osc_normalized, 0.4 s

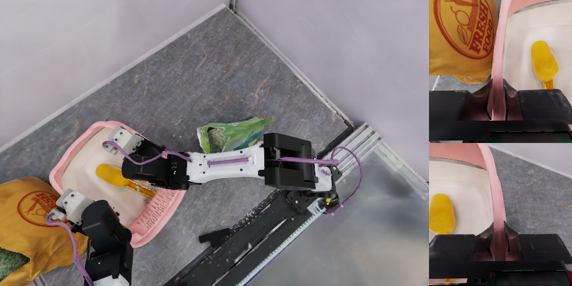R 437 57 113, 89 8 -44, 20 -95 23, 13. L 347 286 112, 75 41 -52, 35 -91 -20, 14. Camera 147 -2 801, 21 -16 -96, -62 -78 0

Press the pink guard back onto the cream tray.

[0.003, 0.000, -0.005, 0.004, 0.006, 0.005, 1.00, -0.001, 0.003, -0.006, 0.000, 0.005, 0.000, 1.00]
